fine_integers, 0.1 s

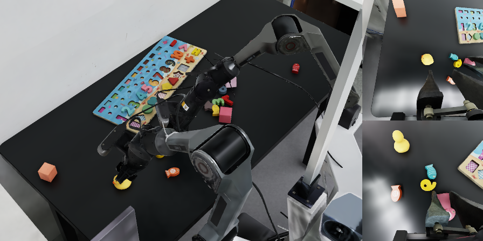R 348 74 22, 30 42 -85, 81 -59 -1, 31. L 306 251 110, 42 -13 -90, 5 -98 17, 49. Camera -267 723 1117, 43 -50 -75, -77 -64 -1
34825,7415,2197,-25032,-12649,-6934,3140,30645,25066,10997,29127,1349,6324,4883

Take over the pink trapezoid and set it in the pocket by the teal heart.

34834,7475,7403,-25010,-12535,-6947,0,29916,21498,11321,26815,6215,3658,4888
